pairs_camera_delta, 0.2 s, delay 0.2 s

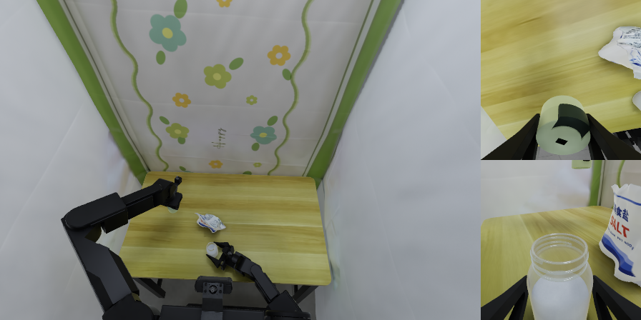R -133 421 1165, -88 -33 34, 47 -69 56, 62. L -314 215 1154, -1 62 79, 95 25 -19, 45. Camera 1219, 1 -62 -78

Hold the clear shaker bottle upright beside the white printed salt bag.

R: position x=+0 y=+0 z=+0 grip=-50 | L: position x=+0 y=+0 z=+0 grip=-45
